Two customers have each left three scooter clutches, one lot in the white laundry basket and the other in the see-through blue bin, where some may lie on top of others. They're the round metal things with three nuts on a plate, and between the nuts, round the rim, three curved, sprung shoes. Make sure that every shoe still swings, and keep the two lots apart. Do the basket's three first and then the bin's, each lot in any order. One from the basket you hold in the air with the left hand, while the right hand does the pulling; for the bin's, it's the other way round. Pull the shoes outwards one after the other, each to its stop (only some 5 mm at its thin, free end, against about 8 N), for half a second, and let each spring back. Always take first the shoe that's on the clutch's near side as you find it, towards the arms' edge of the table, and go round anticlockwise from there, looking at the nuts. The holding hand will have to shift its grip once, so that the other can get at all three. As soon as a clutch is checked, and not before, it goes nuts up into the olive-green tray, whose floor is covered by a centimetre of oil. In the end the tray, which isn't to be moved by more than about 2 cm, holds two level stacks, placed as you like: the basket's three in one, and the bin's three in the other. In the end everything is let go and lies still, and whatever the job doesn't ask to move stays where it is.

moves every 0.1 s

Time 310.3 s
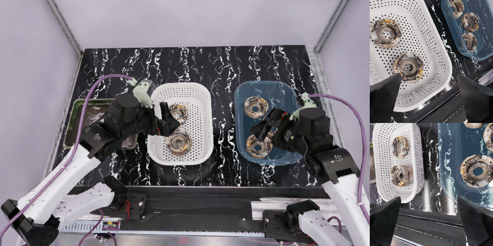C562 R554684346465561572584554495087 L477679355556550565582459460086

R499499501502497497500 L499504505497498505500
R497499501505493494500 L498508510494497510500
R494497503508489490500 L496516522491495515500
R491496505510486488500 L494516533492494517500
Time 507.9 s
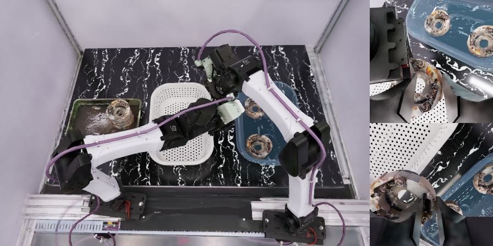C562 R520694381474592530576500565021 L522687362569542559549535420040

R502501495499498498490 L481487473493503500500
R504501496498502499490 L479490478489496498500
R506501498498506500490 L477497488485489496500
R508500500498508500490 L475501496482484495500
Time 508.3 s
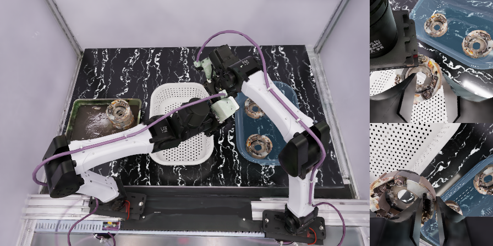C562 R519694381474592529575501566021 L518681358568541561555527421040

R510500501497511501490 L472502502481482494500
R512500502497512501490 L471500506481480493500
R513500504497513501490 L470501511481479492500
R514500505497514501490 L472503512481479492500
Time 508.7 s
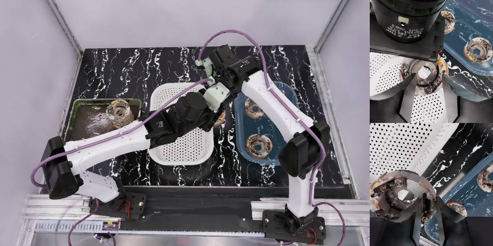C562 R519694380474592529579503562021 L514678363559543568572510431040

R516499506498514501490 L475508513480479493500
R517499507498515501490 L478512513480479493500
R514499506498512500490 L484514506484486497500
R513499505499512500490 L486522505484487499500
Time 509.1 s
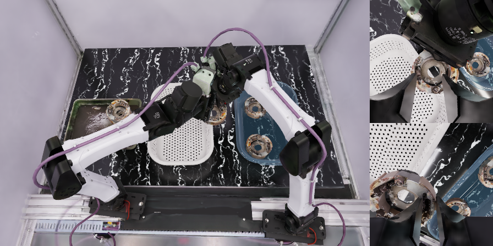C562 R521694381474592529583506555021 L510676369550546573584493447040

R513499505499511499490 L488524504484489500500
R513499505499511499490 L488522506484488500500
R513499505499510499490 L489519503487492501500
R513499506499510499490 L490519499487492501500
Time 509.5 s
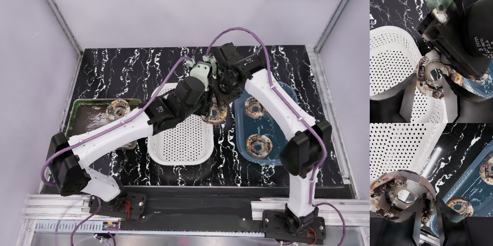C562 R522694381475592529586507551021 L509678373544550574589484458040

R513499506500510499490 L491519498487492501500
R512499506500510499490 L491519500487490501500
R512499506500510499490 L490520501487490501500
R512499506500510499490 L489520499487491501500
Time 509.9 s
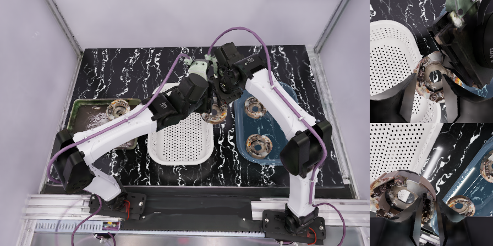C562 R523694382476592530588508547021 L509680375539554575592478468040

R512499506500510499490 L490520498487491501500
R511499506500509499490 L490517496489494502500
R511499506500508499490 L491516494491497504500
R511499505500507499490 L489516492493499505500
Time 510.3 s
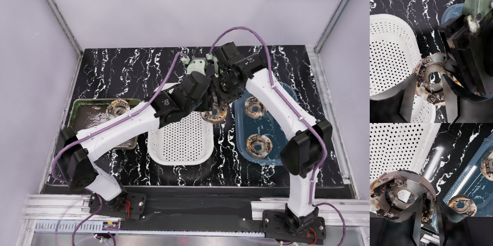C562 R523694382476592530589509544021 L509681376536556574593473475040

R511499505500506499490 L489514492494500505500
R509499505500505499490 L490514493494500505500
R506499503500503499490 L490514493494501506500
R502499501 L491513493495501505500
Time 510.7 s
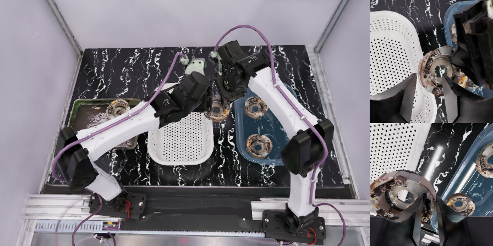C562 R526693383479593531591508540021 L508682376534559573594475476040

L493511494496501504500
L497507495497501502500
L499505496498502501500
L500503497
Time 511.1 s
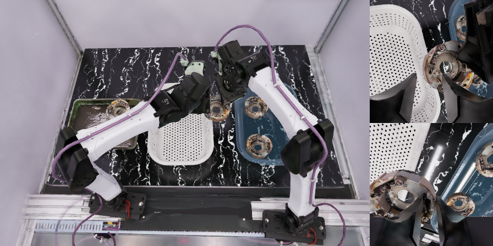C562 R526693383479593531592508539021 L507684375533561572594476477040

L501502498
L500502499
hold
hold
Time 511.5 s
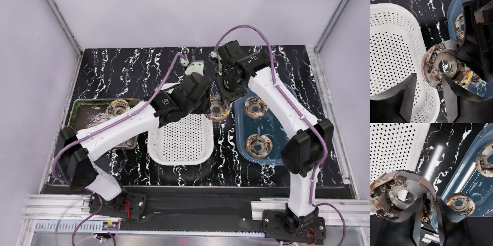C562 R526694383479593531592508539021 L507684375534562571594476476040

hold
L501505503
L503508506
L505511508
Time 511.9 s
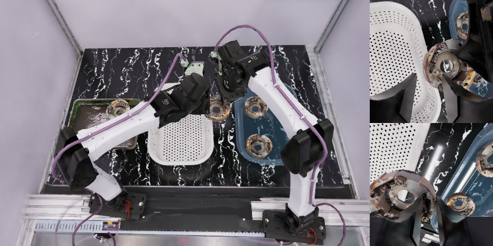C562 R526694383479593531592508539021 L506685375533562571594476477040

L507512510
L508514509
L508513509
L507510507
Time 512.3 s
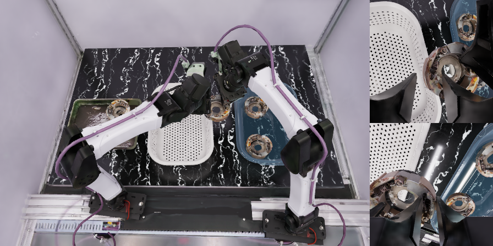C562 R526694383479593531592508539021 L508688377533562571594476477040

L506508507
L506509507
L506511508
L505510507
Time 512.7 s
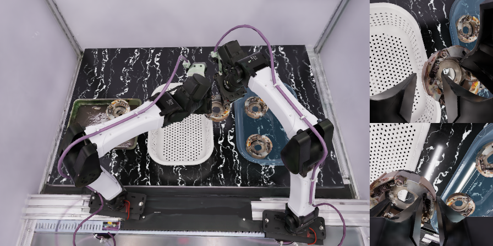C562 R526694383479593531592508539021 L508690378534562571594475477040

L504508505
L503505503
L503504503
L503504502
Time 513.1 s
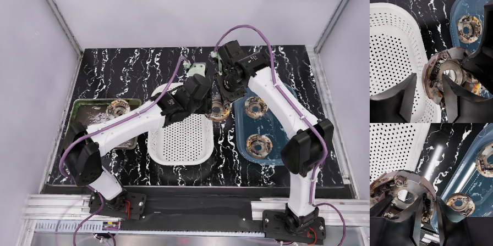C562 R526694383479593531591508540021 L509690379534562571594475477040

L502504502
L502504502
L501503501
hold
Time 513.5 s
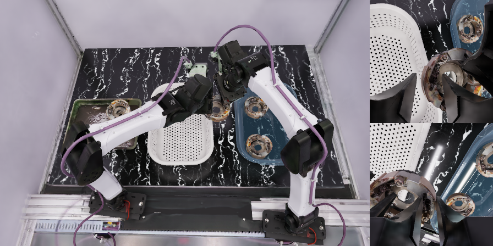C562 R526694383479593531591508540021 L509691379534562571594476476040

hold
hold
hold
L500500500500499499460
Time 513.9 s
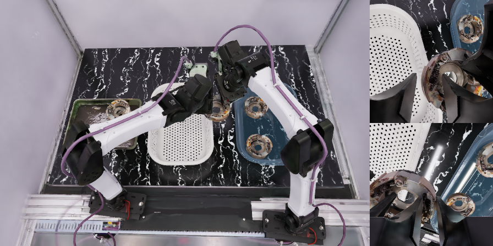C562 R526694383479593531591508540021 L509691379534562571594476476033

L499501499500499499460
L500501499500499499474
L499500499500499500474
R502505499499501498490 L501489501501499496474
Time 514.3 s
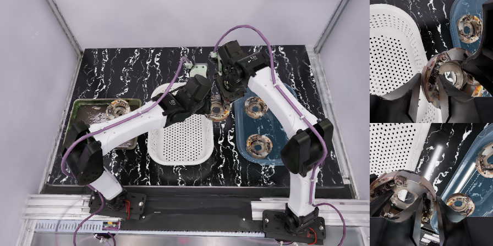C562 R526694383479593531591508540021 L510692379534562571594476476027

R503511498497501497490 L504479503503498493490
R503511498497501497521 L504479503503498493490
R504511498497501497521 L504480503503498493490
R505506499497501497520 L504480503503498494490
R510507497495501495500 L508472506505498490490
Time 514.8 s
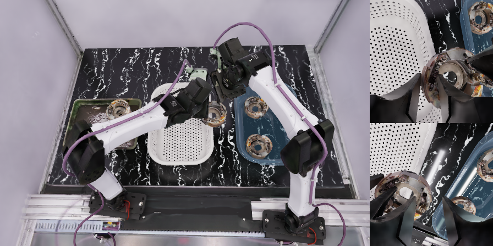C562 R524690385475591534590510541041 L506698377529568567596483476027

R516502496494504494500 L514460511509497486490
R521500493492506493500 L518453513511495483490
R523508487488513494500 L516452513511491482490
R523519482485520496500 L514453512510486482490
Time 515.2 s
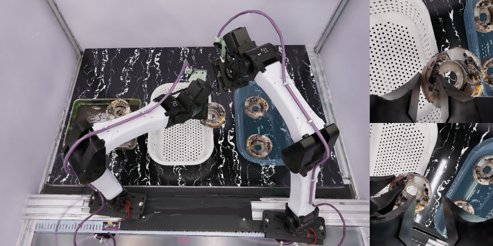C562 R524680387471587540592513538041 L506699377527569567596482480027

R520527475483525498500 L509457509509482484490
R518526470484528500500 L506461505508481487490
R516522468486530502500 L502466502507481489490
R513516470490531503500 L498471500506480491490
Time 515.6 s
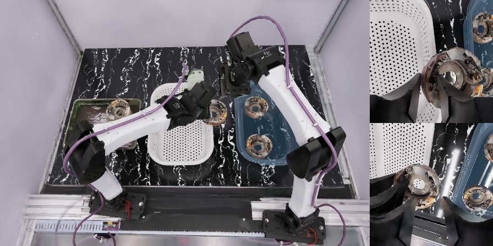C562 R526681380472589537596524515041 L506696376520567572597478492027

R509518476492530503500 L495475501505480492490
R508524480492528501500 L495476502505481493490
R505529484491524499500 L496476504506483493490
R506532488491517496500 L499476507507487493490
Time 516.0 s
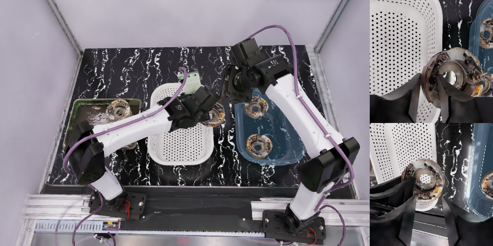C562 R526679376471586541594535494041 L504696374512568573597478505027

R507532489492517496500 L500478507507487494490
R509532488492518496500 L500479506506487495490
R509532486492520496500 L499480505506486496490
R509529488493516495500 L501481506506488496490
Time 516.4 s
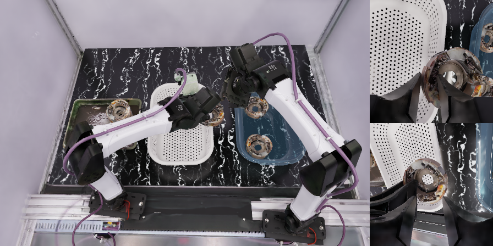C562 R524681374471586542590540480041 L503695373507568573596476512027

R509528491493515495500 L500486507506488498490
R510530492492515495500 L499490508506488499490
R511531492492513493500 L500490508506489500490
R512531491493510492500 L501489509506491499490
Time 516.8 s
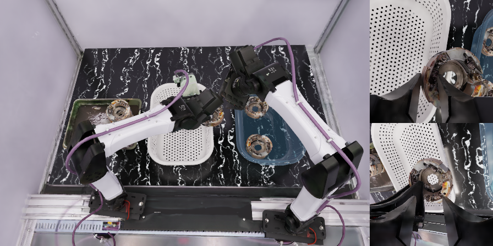C562 R523680374471585544585544471041 L503696373503569573596477518027

R513531491494506490500 L501486509507493499490
R515531491494505489500 L502484510507494498490
R515531491494504489500 L502484510508494499490
R515531491493504489500 L502484510508495499490
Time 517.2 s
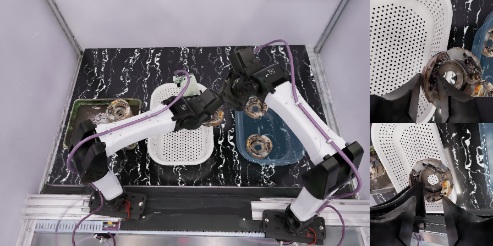C562 R523682373473586544584543468041 L503695373502568573595476520027

R514528492494503490500 L502485510507495499490
R512520494495502492500 L500490508506496499490
R509515495496501494500 L498495506504497500490
R506509496497501496500 L497499503
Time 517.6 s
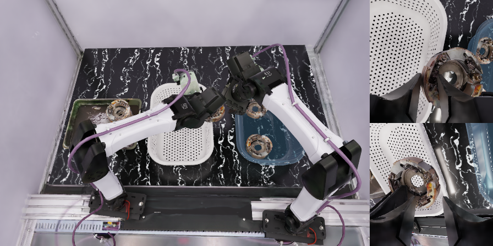C562 R526686372479588542586537465041 L503692375500564577594474522027

R503507497498500497500 L499501502
R501505497
R500503498 L500502500
R500502499 L501502500
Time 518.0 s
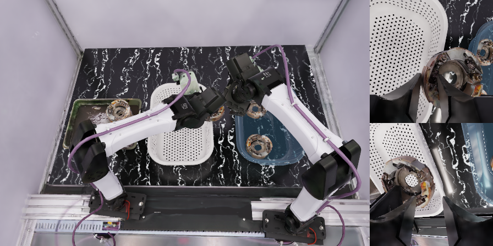C562 R527687371481589541587535465041 L503692375499564577594474522027

L501502500
L500502500
L500502500
L500503499
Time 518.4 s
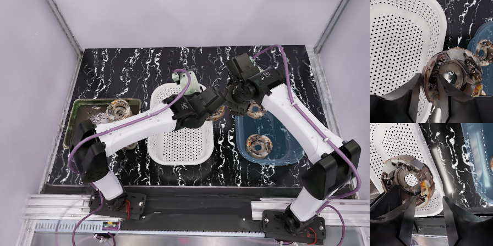C562 R527687371481589541587535464041 L503691375500563577594473522027

L499503499
L499503499
L499503499
L499503499
L499503499
L499503499
L499503499
R497500502500497500500 L499503499
R495499504500495500500 L499503499
R495503505500495500500 L499503499
R495504506501496501500
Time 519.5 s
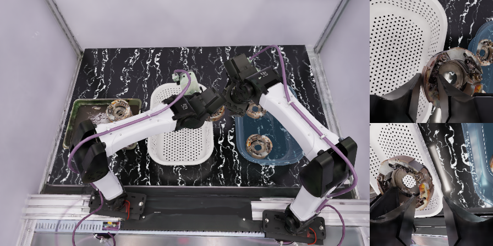C562 R526690371482591538588532466041 L503692375499563577594474522027

R495504507503497501500
R495504509503498502500
R495507509503499502500
R495506510503499502500
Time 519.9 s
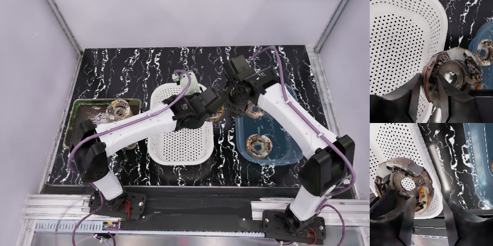C562 R525692372481591538589532467041 L503692375499563577594474522027

R495505509503499501500
R495504509503499502500
R495505509503499502500
R496506508503499501500
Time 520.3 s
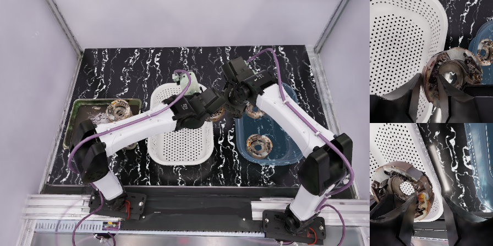C562 R525695373481591538588532467041 L503692375499563577594474522027

R496504508503499501500
R496501508503499501500
R497499507503499501500
R497498506503499501500
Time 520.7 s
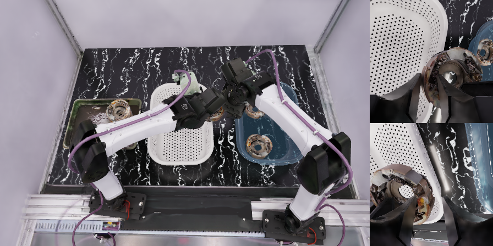C562 R525696373481591538589532467041 L503692375499563577594474522027

R497497506503499501500
R497497506503499501500
R498498505503499501500
R498498504
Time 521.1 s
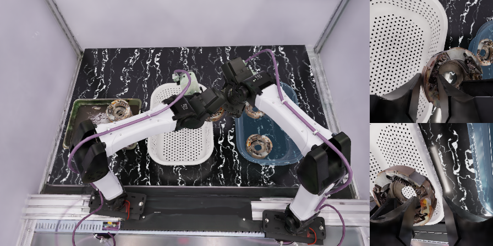C562 R524696374480590540589534468041 L503692375499563577594474522027

R499499502
hold
hold
hold
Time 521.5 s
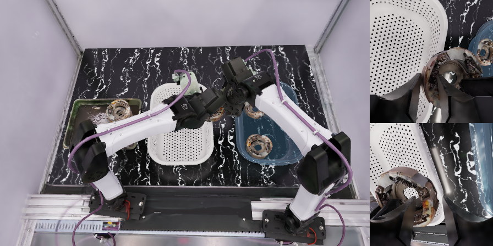C562 R524696375480589540589534469041 L503692375499564577594474522027

hold
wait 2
R500500499500501501460
R500500499499501502460
R500499499500501502473
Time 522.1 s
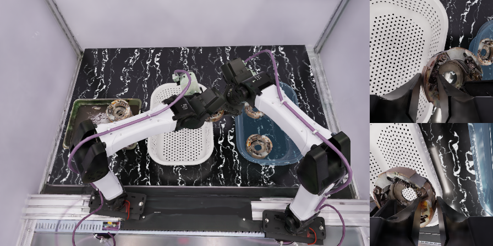C562 R524696375480590540589534469023 L503692375499564577594475522027

R499497500500501502478
R496490501502500504478 L498507498498501503515
R494483503504501506478 L497514495496502505515
R495483503504501506490 L497514496496502505514
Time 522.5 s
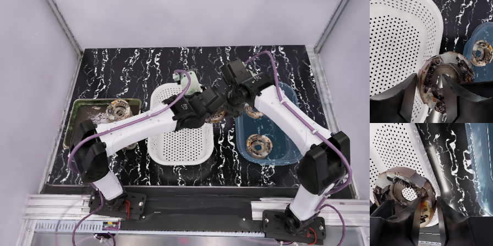C562 R525698373482591538589531468023 L505691376502562579593470521040

R492479506505501507490 L491518492494502508500
R489473512508501509490 L485514486493502511500
R487472514509500509490 L482509480492502512500
R487472514510498509490 L479498475492505512500
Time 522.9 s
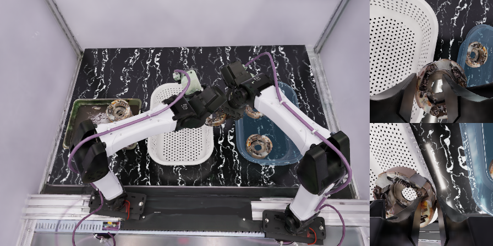C562 R526699372483592535590529467023 L506690376503561579592468521040

R486471514510495509490 L477488470493508513500
R486472516509488509490 L479488474493516514500
R486472517509481509490 L482495480493523516500
R487473520509477508490 L486506490493529519500
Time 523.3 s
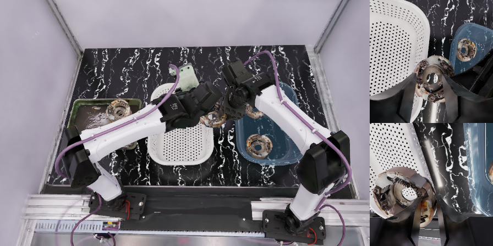C562 R526700372480592533592529475023 L505679373512558581593465510040

R487473522508474507490 L492513497493533519500
R487474521508472506490 L495519501493535519500
R487475518507472506490 L497522499493537518500
R487476512506478507490 L498525492492531516500
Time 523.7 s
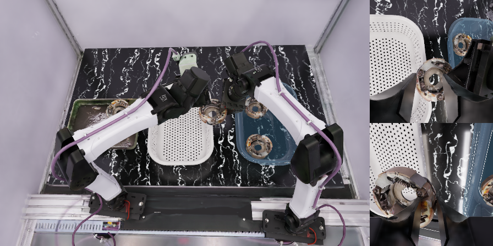C562 R526700377474592529596528496023 L505675379527556578595471488040

R488476509505479507490 L499528490492529515500
R488476507504481507490 L499530488492527514500
R488476508504481508490 L498531490492526513500
R488476508504485508490 L496533489492523513500
